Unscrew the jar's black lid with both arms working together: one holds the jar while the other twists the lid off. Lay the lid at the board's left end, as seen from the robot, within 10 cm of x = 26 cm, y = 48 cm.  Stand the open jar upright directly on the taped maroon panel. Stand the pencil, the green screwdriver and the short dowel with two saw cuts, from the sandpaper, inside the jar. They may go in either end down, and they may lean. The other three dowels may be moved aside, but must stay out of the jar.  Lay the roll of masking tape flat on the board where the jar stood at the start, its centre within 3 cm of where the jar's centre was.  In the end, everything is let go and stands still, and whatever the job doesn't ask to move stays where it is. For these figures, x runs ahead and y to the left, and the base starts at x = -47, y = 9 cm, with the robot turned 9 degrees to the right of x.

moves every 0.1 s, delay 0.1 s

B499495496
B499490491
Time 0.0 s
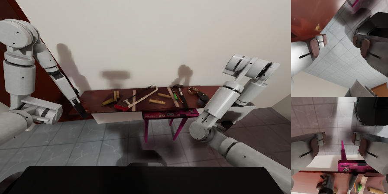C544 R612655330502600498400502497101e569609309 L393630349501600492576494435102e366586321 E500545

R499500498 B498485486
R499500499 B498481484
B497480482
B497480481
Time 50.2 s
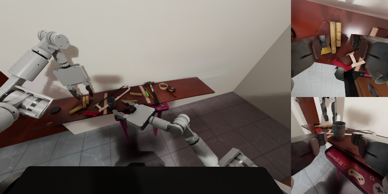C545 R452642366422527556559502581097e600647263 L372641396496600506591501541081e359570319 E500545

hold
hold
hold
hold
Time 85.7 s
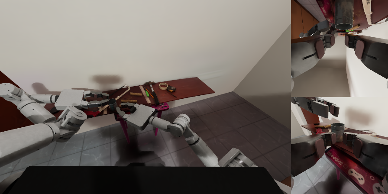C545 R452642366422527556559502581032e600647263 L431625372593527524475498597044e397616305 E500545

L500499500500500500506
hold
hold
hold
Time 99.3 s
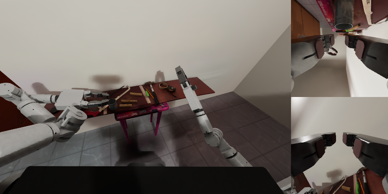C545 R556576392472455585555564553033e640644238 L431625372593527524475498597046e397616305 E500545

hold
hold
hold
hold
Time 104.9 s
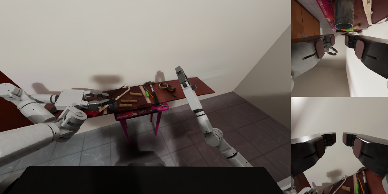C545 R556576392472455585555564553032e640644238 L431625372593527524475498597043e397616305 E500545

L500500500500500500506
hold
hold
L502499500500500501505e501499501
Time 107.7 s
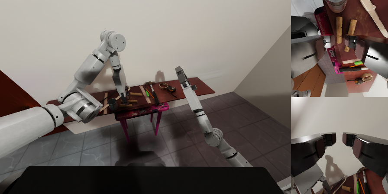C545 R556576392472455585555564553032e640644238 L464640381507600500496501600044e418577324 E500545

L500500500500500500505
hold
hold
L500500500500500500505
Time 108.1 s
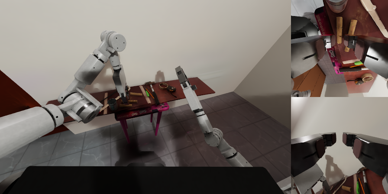C545 R556576392472455585555564553033e640644238 L464640381507600500496501600044e418577324 E500545

hold
hold
L500499500500500500505
hold
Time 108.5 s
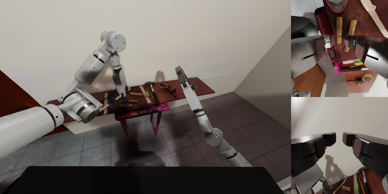C545 R556576392472455585555564553032e640644238 L464640381507600500496501600047e418577324 E500545

hold
hold
hold
hold
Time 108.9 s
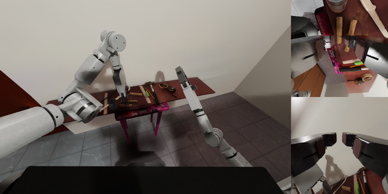C545 R556576392472455585555564553032e640644238 L464640381507600500496501600045e418577324 E500545

hold
hold
hold
hold
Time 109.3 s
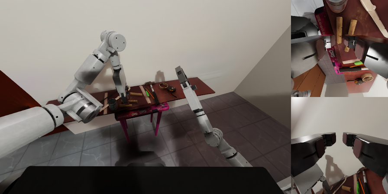C545 R556576392472455585555564553032e640644238 L464640381507600500496501600043e418577324 E500545

hold
hold
hold
L500500500500500500505
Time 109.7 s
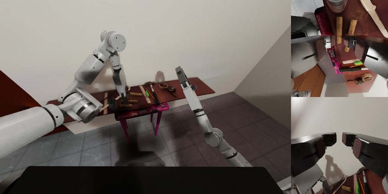C545 R556576392472455585555564553032e640644238 L464640381507600500496501600045e418577324 E500545

hold
hold
L500500500500500500506
hold
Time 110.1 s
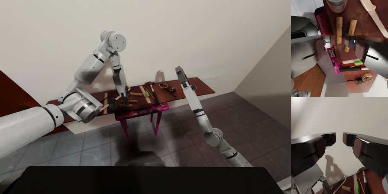C545 R556576392472455585555564553034e640644238 L464640381507600500496501600047e418577324 E500545

hold
L500500500500500500505
hold
hold
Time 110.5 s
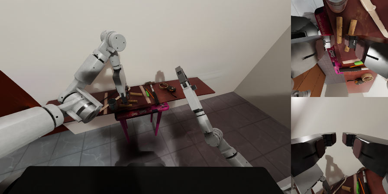C545 R556576392472455585555564553032e640644238 L464640381507600500496501600044e418577324 E500545

hold
hold
hold
hold
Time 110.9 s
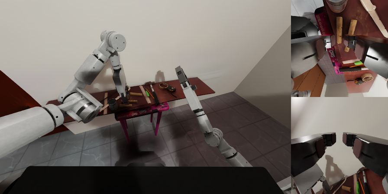C545 R556576392472455585555564553034e640644238 L464640381507600500496501600044e418577324 E500545

hold
hold
hold
hold
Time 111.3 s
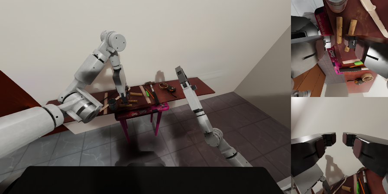C545 R556576392472455585555564553031e640644238 L464640381507600500496501600046e418577324 E500545

hold
hold
hold
hold
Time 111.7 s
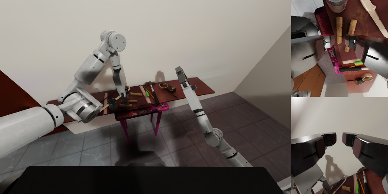C545 R556576392472455585555564553033e640644238 L464640381507600500496501600046e418577324 E500545

hold
L500500500500500500505
L500500500
hold
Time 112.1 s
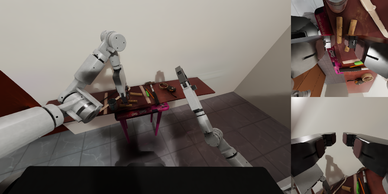C545 R556576392472455585555564553032e640644238 L464640381507600500496501600043e418577324 E500545

L500499500500500500506
hold
hold
L500500500500500500506
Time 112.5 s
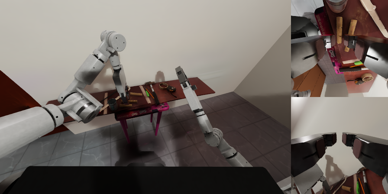C545 R556576392472455585555564553030e640644238 L464640381507600500496501600041e418577324 E500545

hold
hold
L499500500500500500505
hold
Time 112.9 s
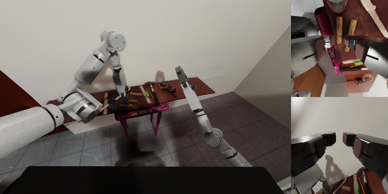C545 R556576392472455585555564553033e640644238 L464640381507600500496501600047e418577324 E500545

hold
hold
hold
hold
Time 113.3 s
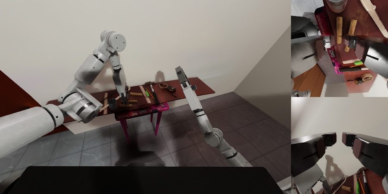C545 R556576392472455585555564553032e640644238 L464640381507600500496501600045e418577324 E500545

hold
hold
hold
hold
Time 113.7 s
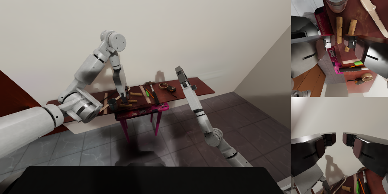C545 R556576392472455585555564553034e640644238 L464640381507600500496501600044e418577324 E500545

hold
hold
hold
hold
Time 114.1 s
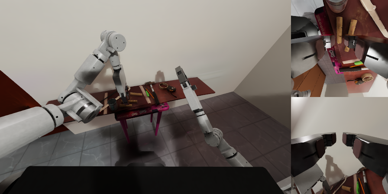C545 R556576392472455585555564553032e640644238 L464640381507600500496501600046e418577324 E500545

hold
hold
L501500500500500500505
hold
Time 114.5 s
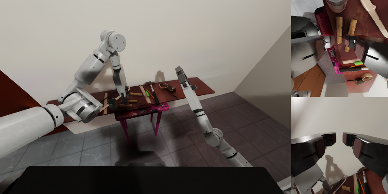C545 R556576392472455585555564553034e640644238 L464640381507600500496501600046e418577324 E500545

L501505500500500500489
L503511500500500500493
L503514499500500500512
L503514498
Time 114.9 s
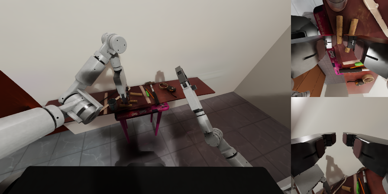C545 R556576392472455585555564553034e640644238 L464642381507600499496501600035e418578324 E500545

L503513499500501500507e491505501
L502513499e489504502
L497514500
L499509500500500501508
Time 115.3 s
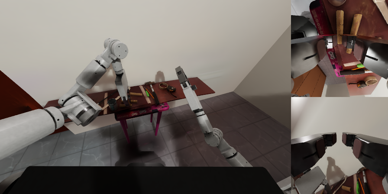C545 R556576392472455585555564553030e640644238 L466648380508600500497500600027e416581324 E500545

L500509500
L501511500
L500508499e493504500
L500503500e493500501
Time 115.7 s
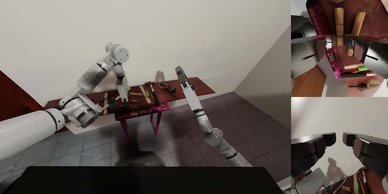C545 R556576392472455585555564553032e640644238 L466653380507600500497500600034e416583323 E500545

L499500501500499500488
L500499500500499500489
hold
L500500500500500500508
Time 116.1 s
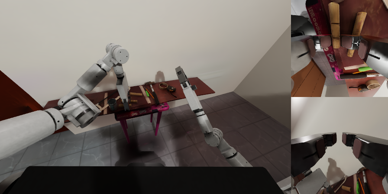C545 R556576392472455585555564553032e640644238 L466653380507600499497501600015e414583324 E500545

hold
hold
hold
hold
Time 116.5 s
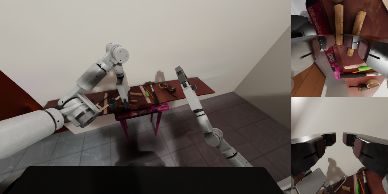C545 R556576392472455585555564553033e640644238 L466652380507600500497500600018e414583324 E500545

hold
hold
hold
hold
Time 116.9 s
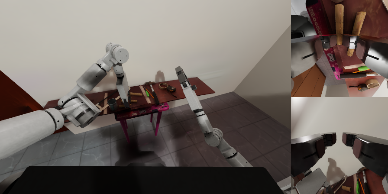C545 R556576392472455585555564553032e640644238 L466653380507600500497500600019e414583324 E500545

hold
hold
hold
hold
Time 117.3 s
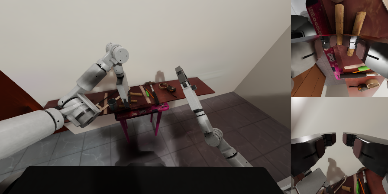C545 R556576392472455585555564553034e640644238 L466653380507600500497500600019e414583324 E500545

hold
hold
hold
hold
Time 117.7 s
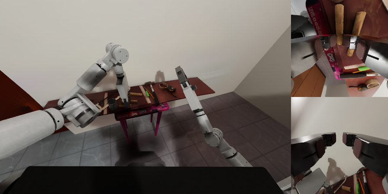C545 R556576392472455585555564553032e640644238 L466653380507600500497500600019e414583324 E500545

hold
hold
hold
hold
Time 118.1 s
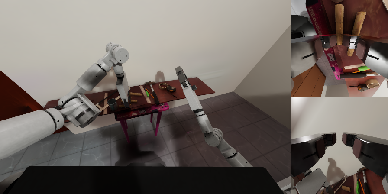C545 R556576392472455585555564553032e640644238 L466653380507600500497500600019e414583324 E500545

hold
hold
hold
hold
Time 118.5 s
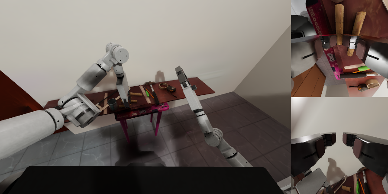C545 R556576392472455585555564553032e640644238 L466653380507600500497500600019e414583324 E500545

hold
hold
hold
hold
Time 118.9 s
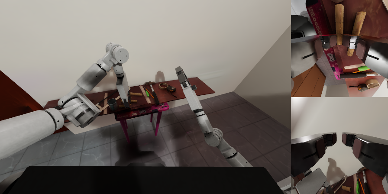C545 R556576392472455585555564553032e640644238 L466653380507600500497500600019e414583324 E500545

hold
hold
hold
hold
